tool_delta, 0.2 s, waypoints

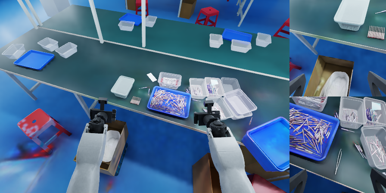R 342 727 431, 8 61 79, 99 -13 0, 89. L -236 724 446, -9 61 79, 99 14 0, 89. Base. Camera 946, 0 79 61, 100 0 0

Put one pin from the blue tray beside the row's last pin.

R500500500500500500499 L500500500500500500500 B510497500
